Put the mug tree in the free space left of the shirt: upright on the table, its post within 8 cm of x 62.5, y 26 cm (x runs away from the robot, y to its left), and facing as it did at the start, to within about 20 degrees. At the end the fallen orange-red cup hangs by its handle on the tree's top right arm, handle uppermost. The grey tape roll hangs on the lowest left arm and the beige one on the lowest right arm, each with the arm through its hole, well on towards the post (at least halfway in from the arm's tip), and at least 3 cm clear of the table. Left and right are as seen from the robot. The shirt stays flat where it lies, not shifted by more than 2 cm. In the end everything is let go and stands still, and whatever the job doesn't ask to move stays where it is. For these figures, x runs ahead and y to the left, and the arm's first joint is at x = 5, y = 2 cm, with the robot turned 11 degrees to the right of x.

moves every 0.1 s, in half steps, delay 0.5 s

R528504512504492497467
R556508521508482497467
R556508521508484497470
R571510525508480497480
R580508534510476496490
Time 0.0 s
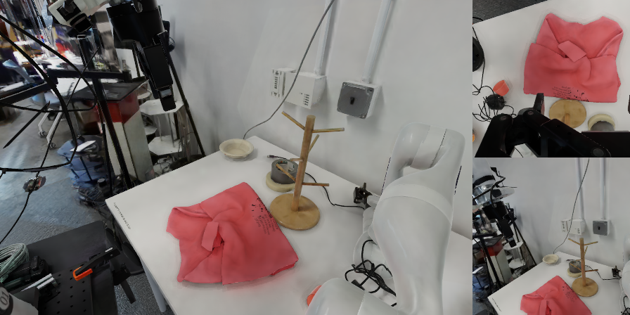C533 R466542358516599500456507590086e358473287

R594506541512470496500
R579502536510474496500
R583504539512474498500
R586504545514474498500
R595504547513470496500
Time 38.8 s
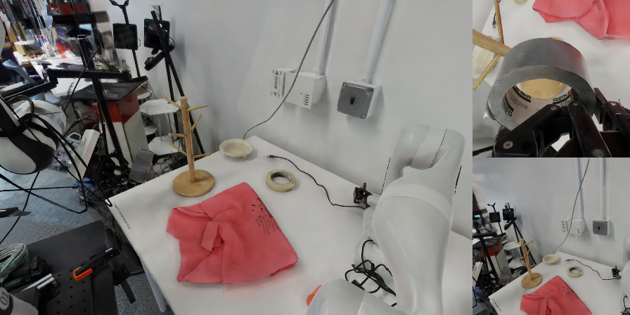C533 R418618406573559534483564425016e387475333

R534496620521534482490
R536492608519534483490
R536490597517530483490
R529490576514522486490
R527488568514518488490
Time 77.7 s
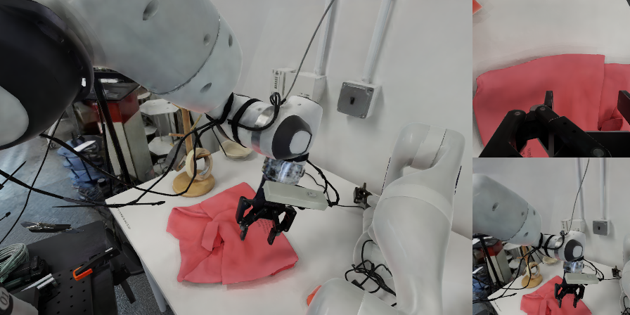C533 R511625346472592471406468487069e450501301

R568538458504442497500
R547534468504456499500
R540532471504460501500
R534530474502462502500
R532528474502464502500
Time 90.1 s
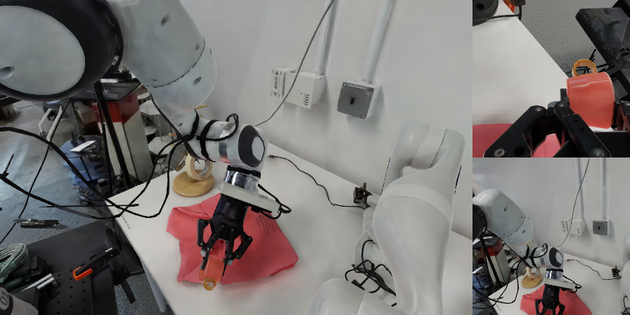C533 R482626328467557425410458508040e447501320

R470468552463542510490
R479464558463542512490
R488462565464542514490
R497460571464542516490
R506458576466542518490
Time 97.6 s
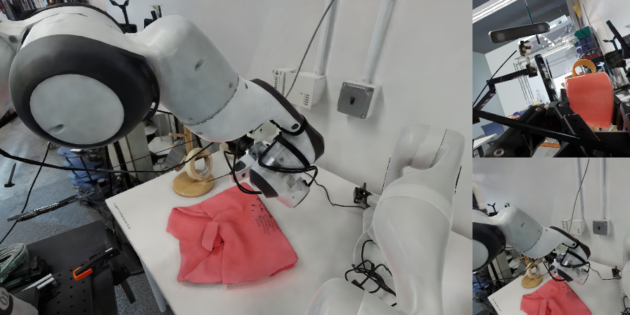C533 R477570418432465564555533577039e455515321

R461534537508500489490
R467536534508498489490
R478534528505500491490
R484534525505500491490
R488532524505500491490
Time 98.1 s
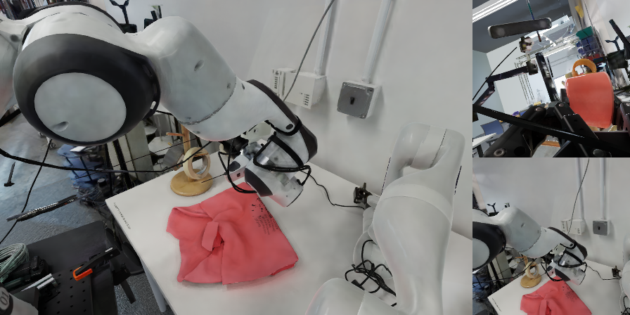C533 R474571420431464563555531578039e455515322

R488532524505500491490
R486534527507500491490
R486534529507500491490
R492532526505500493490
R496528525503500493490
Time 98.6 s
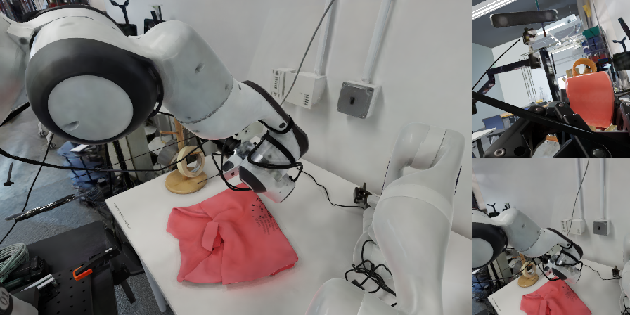C533 R469573423429464560554526580039e455516325

R500526522501500494490
R501524520501500494490
R501524518
R501524518
R501522518
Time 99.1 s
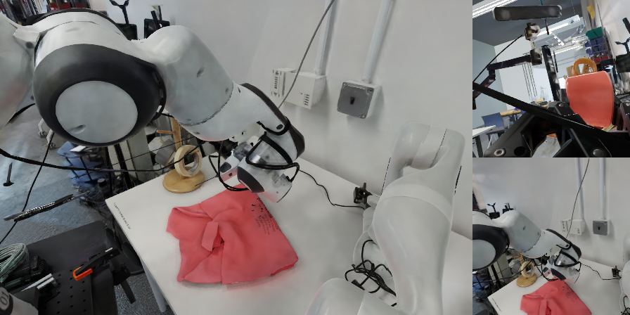C533 R466574424428463559554522581039e455517326

R500516514
R503506506
R508498499
R509494494
R507494493
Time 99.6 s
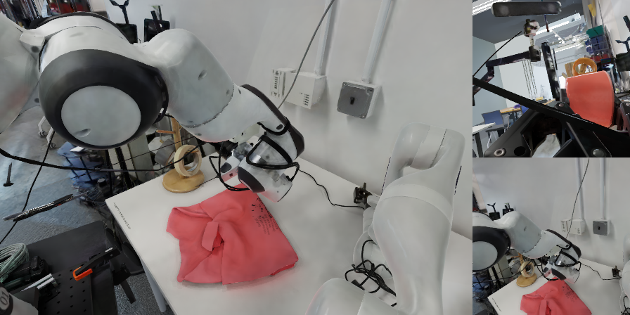C533 R466576425427465558555521581039e455518326

R505494493
R501496494
R499496494
R495496497
R495496497
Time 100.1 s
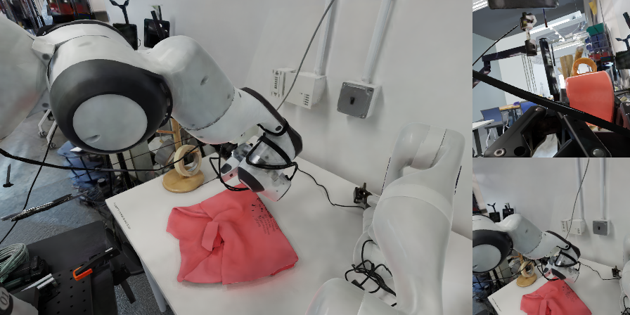C533 R466578427426465558555520581039e455521328

R495496497
R507486491
R519476483
R523462480490500504490
R525450480483502505490
R514448486478502504490
R501450492478504504490
R488468500482504503490
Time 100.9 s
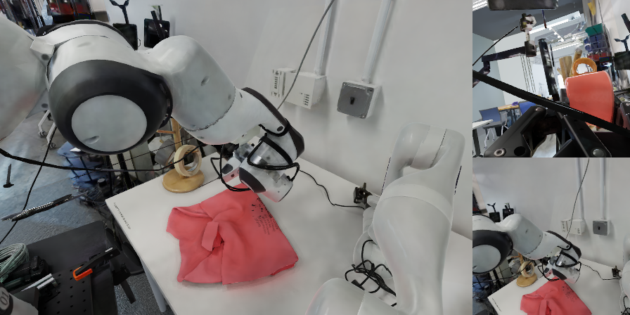C533 R467578427427465558555520581039e455520327

R481488509486504502490
R485498510490506502490
R486506514494506501490
R484508517494506501490
R488504516496506501490
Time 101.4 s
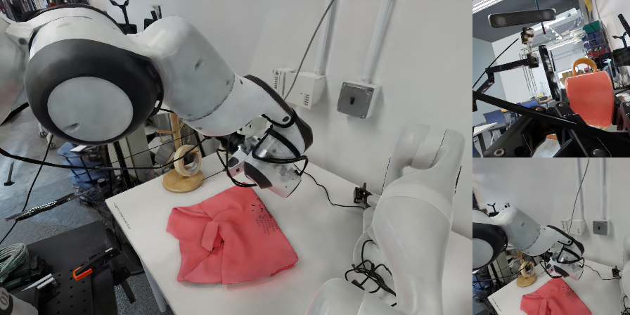C533 R471571423427468560554527580039e454515324

R492500515496506499490
R496498515498508498490
R500496514498508498490
R500496514498508498490
R500496514498508498490
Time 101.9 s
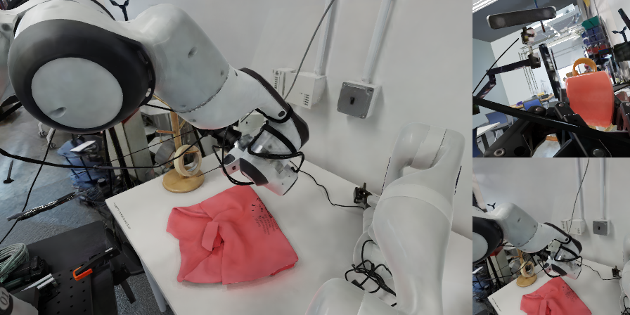C533 R468570423427469561553530579039e453512324

R500494512498506498490
R497496509
R499498504
hold
R502504498
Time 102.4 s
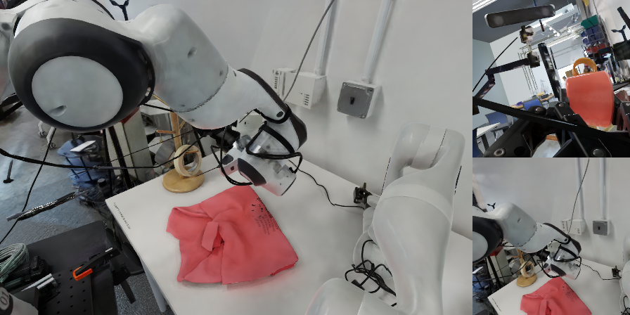C533 R468571424427469561553531579039e453512324

R504504497
R502502498
hold
hold
hold
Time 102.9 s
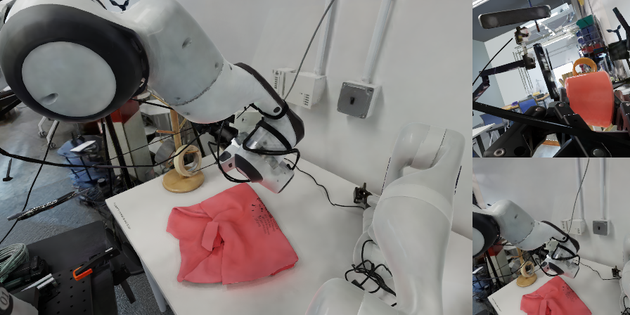C533 R467570426429470563555531577039e451510324

R496502503
R495502505498498500490
R491504506
R489506508
R487508508
R487508508
R487510508
R487508508
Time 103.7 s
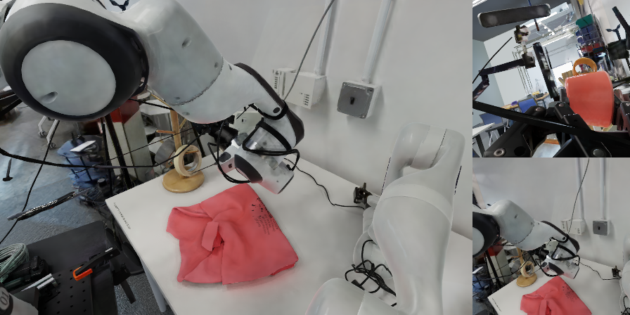C533 R467570426428471563555531577039e451510325

R487508510
R487508510
R489504508
R493502505
R497500505
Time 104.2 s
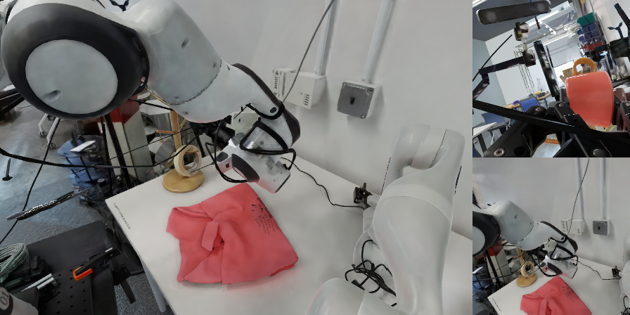C533 R464571427428471563555532577039e451510326

hold
hold
hold
hold
hold
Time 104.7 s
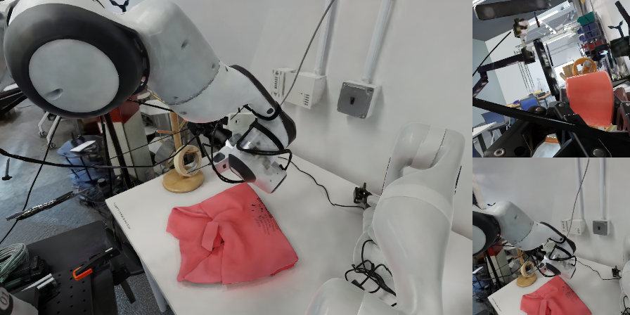C533 R462573428428471563554532577039e450510327

hold
hold
R504498497
R504500497
R504500497
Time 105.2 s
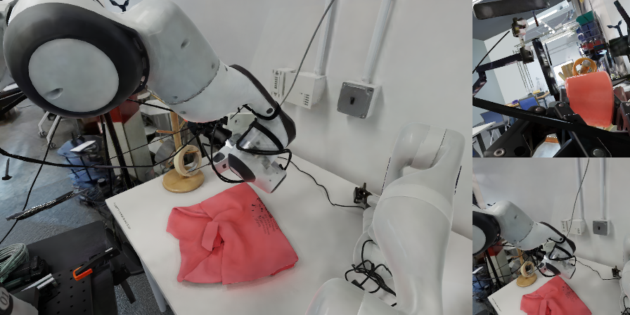C533 R462573428428471563555532577039e450509327

hold
hold
hold
hold
hold
hold
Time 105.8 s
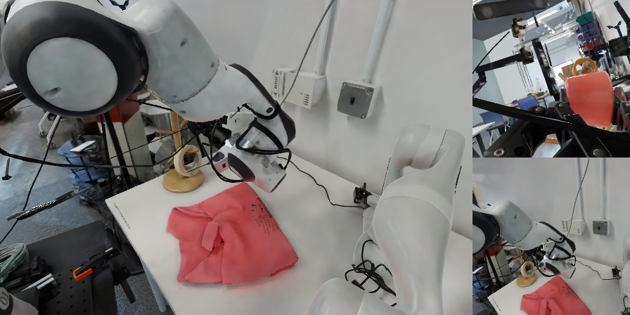C533 R462572428428471563555532577039e450509326

hold
R493506505502498500490
R485510510506498497490
R478514516510496496490
R473520521511494494490
R473524521511494494490
R475524520511492494490
R481522517511492494490
R484520517509492494490
R488518516509492492490
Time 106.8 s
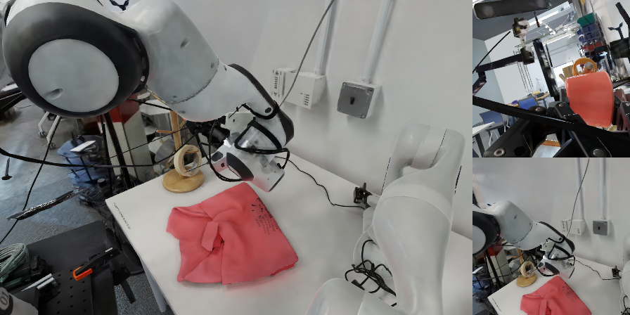C533 R461572429428470563555530578039e450509327

R488518514509492492490
R490518514509492492490
R493516509507492493490
R495514507505492495490
R497512505503492495490
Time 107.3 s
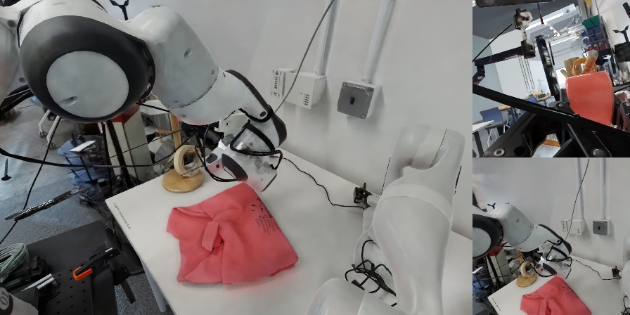C533 R456574432427469561555526579039e451511329

R498512502503492495490
R498512502503492495490
R498512502503492495490
R500510502504492497490
R500508500504494497490
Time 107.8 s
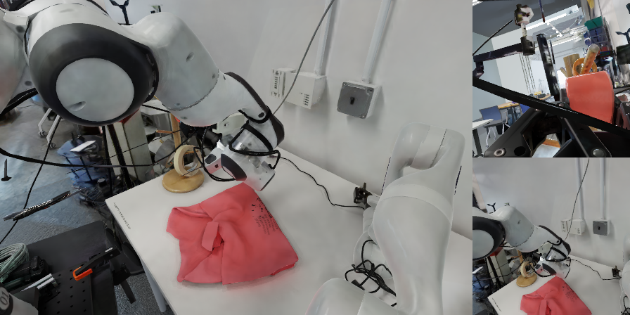C533 R455575434426468560555523580039e451513330

R502504498
R501498496
R501496494
R501496494
R501496496
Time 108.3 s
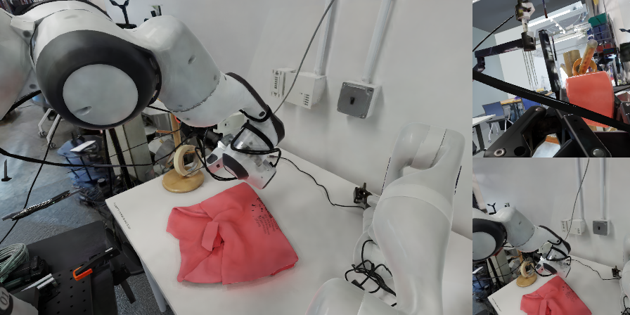C533 R455577434424469558554521582039e451514331

R501498496
hold
hold
R499498496498502500530
R500498498498502500530
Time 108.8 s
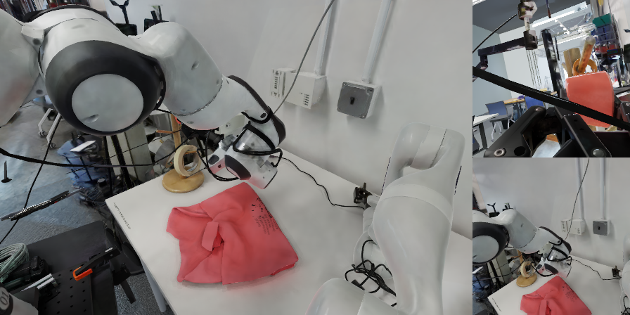C533 R455577434423468556552520583039e452516331

R500498498498502500530
R498498498498502500522
R498498498498500500513
R496498499
R496498499
R496498499
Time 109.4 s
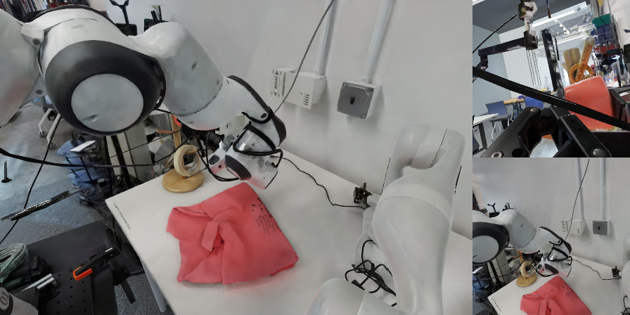C533 R455577434423469556552520583051e452516331

R496498501
hold
hold
hold
hold
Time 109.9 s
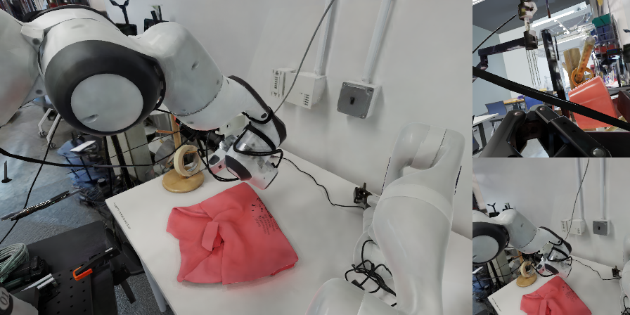C533 R455577434423469556552520583069e452516331

hold
hold
R520502487500504500500
R540500469500508500500
R561502452500512498500
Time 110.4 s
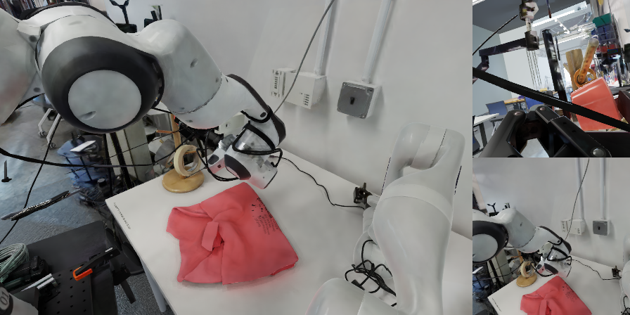C533 R455577434423469556552520583069e452516331

R573500437499514494500
R554498449501510496500
R545506452499506484500
R536516458497504470500
R531526465493502459500
R534532470492502451500
R533534476489502447500
R533538478489502445500
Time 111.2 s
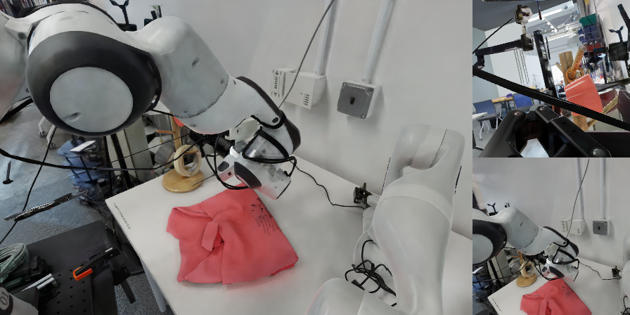C533 R466578426427472563559521578069e453514326

R531540481489500445500
R527542481489500447500
R514534488492500461500
R510534488494500464500
R506534489495498468500
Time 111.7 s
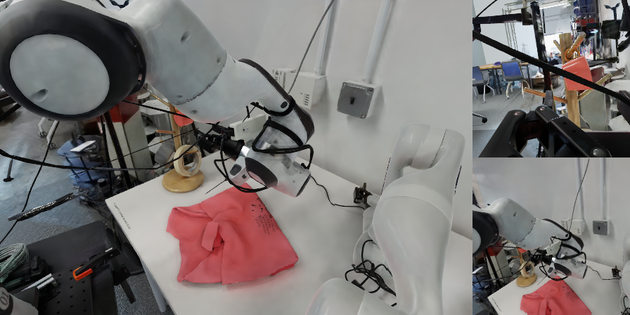C533 R473582419425492566565511575069e451509323

R506534489495498470500
R507530491494498473500
R501522496497498480500
R499522496497498480500
R501522494497498480500
